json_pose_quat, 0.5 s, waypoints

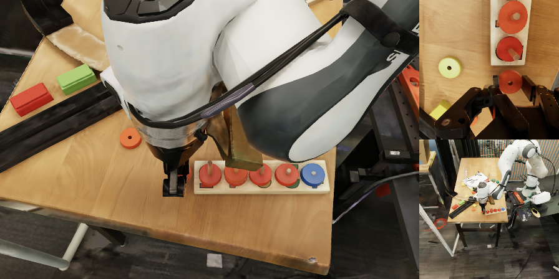R 565 184 37, 0 0 -100, 0 100 0, 35. Camera 519 388 544, 0 -46 -89, -100 -1 0
{"arm": {"position": [0.565, 0.184, 0.037], "rotation": [0.000, 0.002, 1.000, -0.002], "gripper": 0.035}}

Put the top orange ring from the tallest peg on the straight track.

{"arm": {"position": [0.570, 0.184, 0.019], "rotation": [-0.001, -0.010, 1.000, 0.000], "gripper": 0.020}}
